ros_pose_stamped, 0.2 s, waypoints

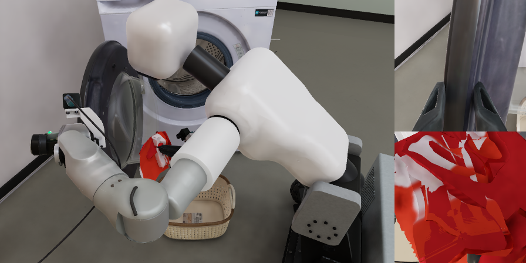R 219 59 437, 78 45 43, 48 2 -88, 10. L 306 227 613, 63 -71 -32, -77 -63 -9, 18. Camera -149 579 1028, 32 -69 -65, -91 -42 0
right_pose: {position: {x: 0.2185, y: 0.0586, z: 0.4371}, orientation: {x: -0.489, y: 0.214, z: -0.502, w: 0.681}}
right_gripper: {position: 0.0098}
left_pose: {position: {x: 0.3059, y: 0.2268, z: 0.6131}, orientation: {x: 0.723, y: -0.369, z: 0.542, w: 0.215}}
left_gripper: {position: 0.0179}

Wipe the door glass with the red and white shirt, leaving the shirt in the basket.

right_pose: {position: {x: 0.2044, y: 0.0485, z: 0.4322}, orientation: {x: -0.520, y: 0.215, z: -0.489, w: 0.667}}
right_gripper: {position: 0.0000}
left_pose: {position: {x: 0.3050, y: 0.2251, z: 0.6121}, orientation: {x: 0.722, y: -0.374, z: 0.539, w: 0.219}}
left_gripper: {position: 0.0128}
